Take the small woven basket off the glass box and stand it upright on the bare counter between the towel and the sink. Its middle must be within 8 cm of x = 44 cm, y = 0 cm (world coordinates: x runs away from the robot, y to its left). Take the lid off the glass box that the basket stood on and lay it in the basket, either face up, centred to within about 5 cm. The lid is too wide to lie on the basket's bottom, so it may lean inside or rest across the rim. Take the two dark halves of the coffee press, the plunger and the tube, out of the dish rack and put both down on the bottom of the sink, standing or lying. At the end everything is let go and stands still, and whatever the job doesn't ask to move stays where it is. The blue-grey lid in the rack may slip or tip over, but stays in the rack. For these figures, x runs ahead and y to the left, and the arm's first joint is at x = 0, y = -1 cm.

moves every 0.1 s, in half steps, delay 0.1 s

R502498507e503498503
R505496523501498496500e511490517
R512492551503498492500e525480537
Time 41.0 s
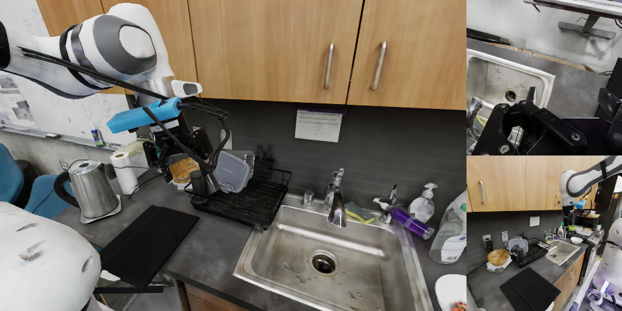C528 R474576357520596482404523515089e418485259

R515488588505496487500e543466564
R521486626505494480500e560454595
R518490664505492479500e573448630
R510500699506490477500e578446663
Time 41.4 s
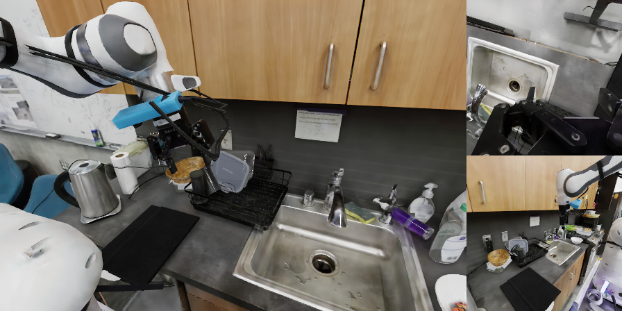C528 R475574370528595488405530513089e422482267

R498514728509490475500e576454692
R481532752513488475500e567468717
R458552769514486477500e555486734
R467546701510490484500e537498683
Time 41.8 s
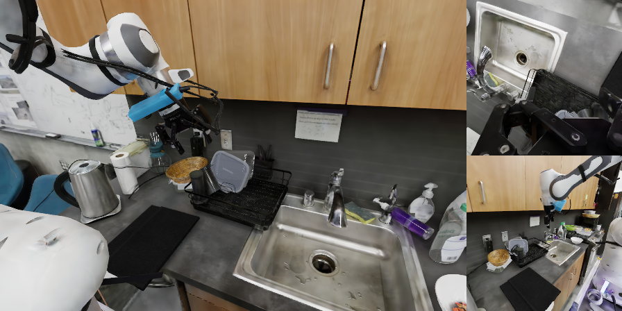C528 R472575401540592499409540508089e430477288

R449560705512488485500e523516686
R428572716518484485500e507534691
R392592738522480485500e491554705
R411578681517486489500e488548659
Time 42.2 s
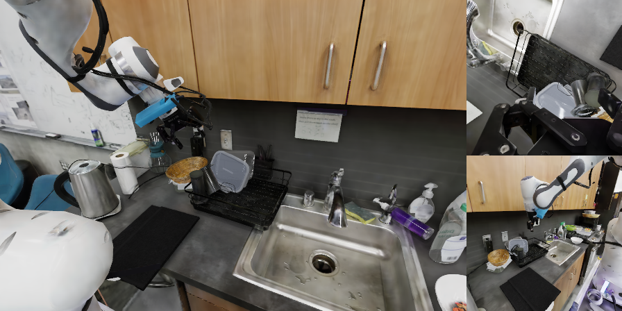C528 R458587433545588511411545503089e433480316

R390598678516484491500e474564663
R376610677520480492500e460580660
R352626679524476493500e446596659
R331644665523476495500e435610655
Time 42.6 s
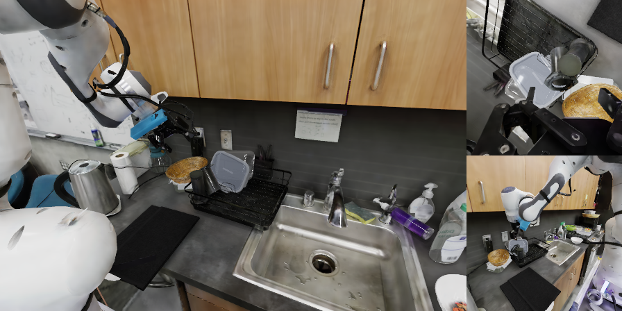C528 R441600453545586522412547498089e429488335

R331650642520476498500e430618638
R343640619517478500500e431616618
R369620596515480499500e438604592
R401590577515484499500e449586567
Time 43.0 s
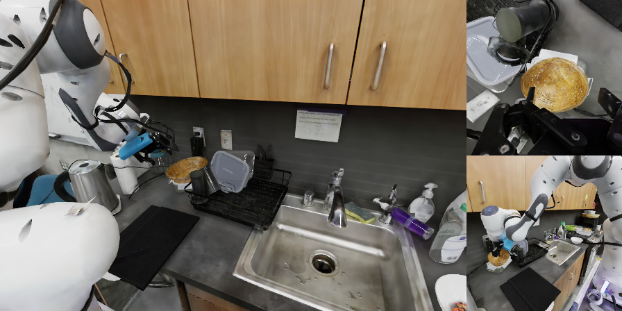C528 R414623467541585533412546490089e420501351

R436556560513490498500e465562545
R469526546511494500500e478538526
R490504535509498499500
R501494528507498498500
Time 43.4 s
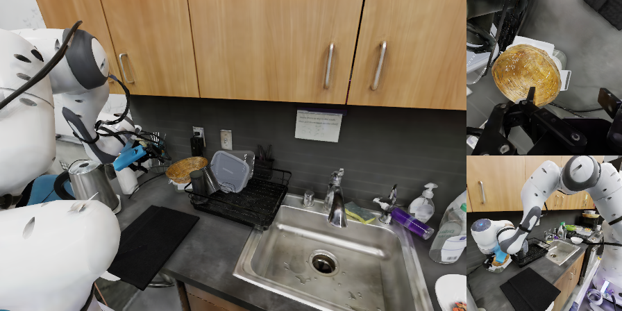C528 R406631472539584537412546487089e416509357

R503492522507500498500
R500496519505498498500
R498496516
R497500514
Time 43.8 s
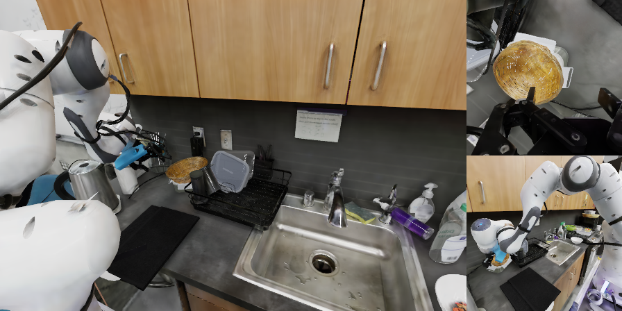C528 R407630473539584538412546487089e416509358

R499502510
R498502506
R499502504
hold
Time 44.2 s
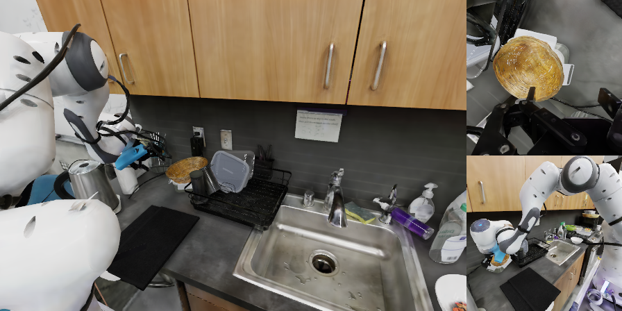C528 R406630475539583540413547488089e415510358

hold
hold
hold
hold
R513524511500500500460
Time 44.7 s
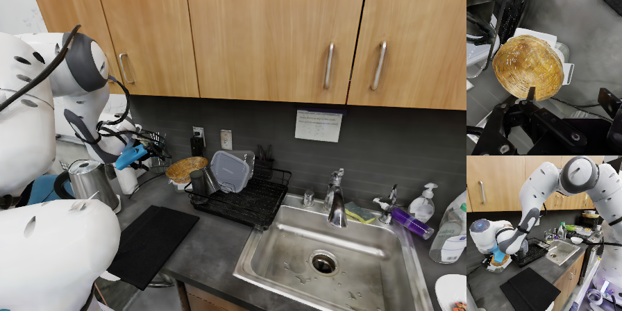C528 R406630475539583540413547488089e415511358

R523548525500498500460
R530566536500498500463
R523556531499498502472
R521554531499498502482
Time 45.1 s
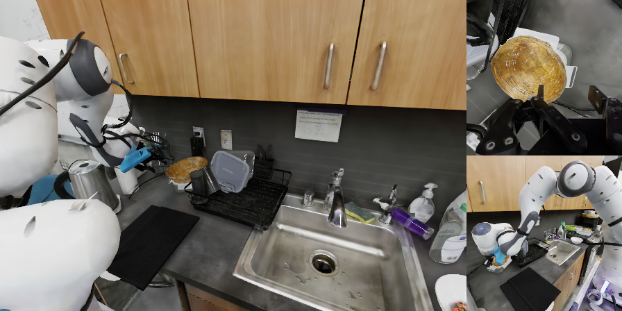C528 R410636477540583540413548487057e415515361

R517544529501498503491
R517538529
R516534527
R515530522
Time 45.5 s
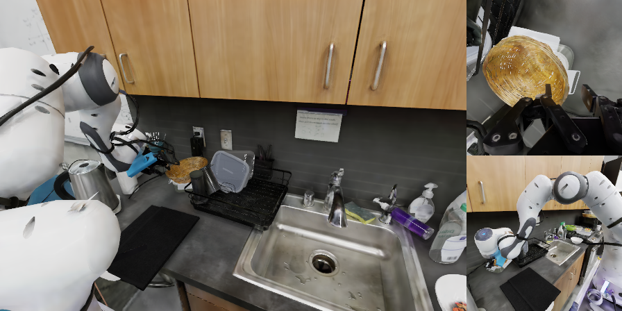C528 R412643481539583540413548487048e415521365

R512524519
R510522519
R511518517
R510516514
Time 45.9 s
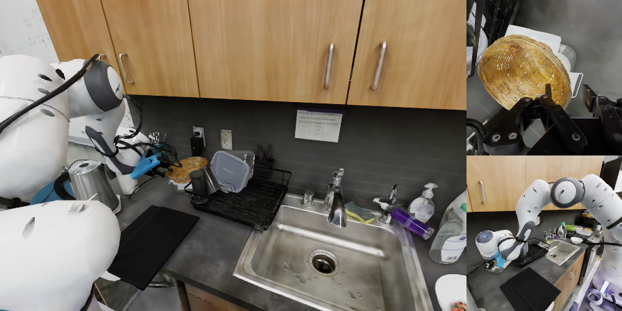C528 R413646482539583540413548487048e416523366

R510514514
R511514512
R507510511
R506508508
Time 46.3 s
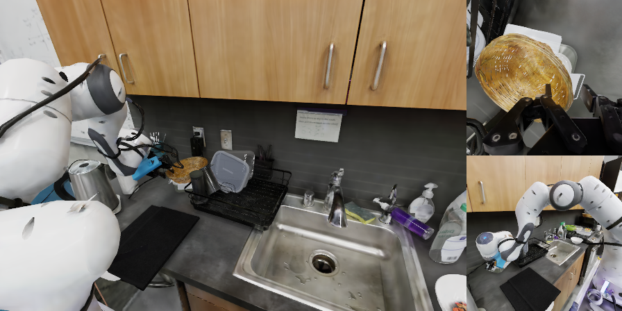C528 R414648483539582541413548487048e416525367

R504504506
R504502506
R504502506
R505502504
